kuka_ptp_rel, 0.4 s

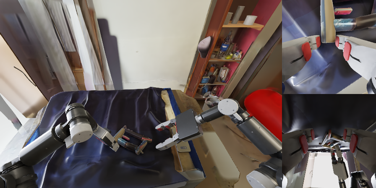R joints -60 86 -120 80 52 -79 -55, 459 -115 291, 7 66 -75, -99 10 0, 106. L joints -117 -98 145 -92 -13 102 -27, 434 174 249, 17 -13 -98, -57 -82 0, 60. Torso joints 412. Base. Camera 75 1 986, 75 -1 -66, -1 -100 1

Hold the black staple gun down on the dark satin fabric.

L: PTP_REL {A1 0.06, A2 -0.15, A3 0.18, A4 0.13, A5 0.34, A6 -0.04, A7 -0.23}
L: GRIP(43.3)
